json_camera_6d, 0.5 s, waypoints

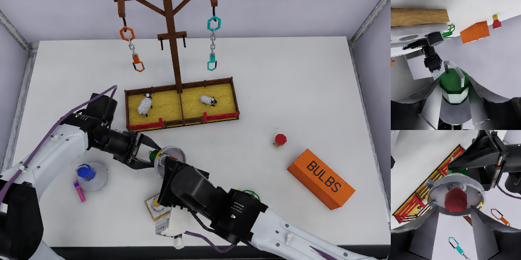R -46 88 733, -56 -14 82, -74 -36 -57, 48. L -97 73 804, 77 33 55, 34 -94 9, 36. Camera 899, -2 -37 -93
{"right": {"position": [-0.046, 0.088, 0.733], "rotation": [-0.372, 0.923, -0.097, -0.740, -0.358, -0.569], "gripper": 0.048}, "left": {"position": [-0.097, 0.073, 0.804], "rotation": [-0.544, -0.115, 0.831, 0.335, -0.938, 0.090], "gripper": 0.036}}

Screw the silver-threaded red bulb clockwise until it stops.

{"right": {"position": [-0.055, 0.086, 0.739], "rotation": [-0.367, 0.923, -0.116, -0.726, -0.362, -0.585], "gripper": 0.049}, "left": {"position": [-0.097, 0.073, 0.804], "rotation": [-0.541, -0.112, 0.834, 0.334, -0.938, 0.091], "gripper": 0.000}}
